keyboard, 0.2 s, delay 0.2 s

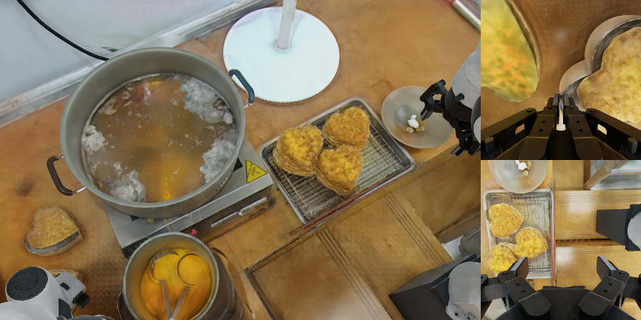R 404 756 384, 3 100 -3, 50 -4 -87, 85. L -438 1100 15, -16 96 -25, 84 -1 -55, 4. Camera 1182, 0 92 40, 100 0 0

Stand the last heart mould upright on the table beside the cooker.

L> f4 x4
